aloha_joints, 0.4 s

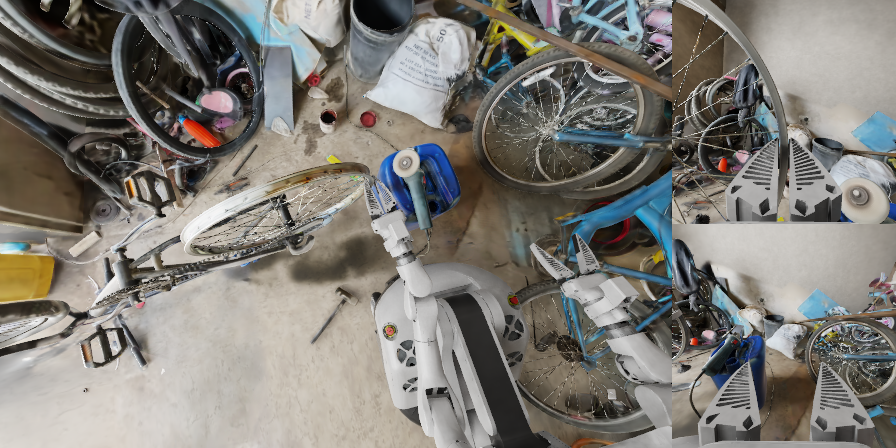R joints -127 4 9 -163 4 -17 6, 338 -270 629, 93 -2 -37, -1 -100 3, 119. L joints 64 -3 7 -108 2 0 16, 646 222 642, 98 17 5, 17 -98 7, 17. Camera 398 392 1416, 18 -5 -98, -23 -97 0
[1.119, -0.053, 0.130, -1.884, 0.027, 0.006, 0.284, 0.14, -2.223, 0.068, 0.155, -2.850, 0.072, -0.304, 0.107, 0.99]

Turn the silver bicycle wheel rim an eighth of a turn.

[1.132, -0.080, 0.109, -2.000, -0.059, 0.085, 0.256, 0.13, -2.223, 0.068, 0.155, -2.850, 0.072, -0.304, 0.107, 0.99]
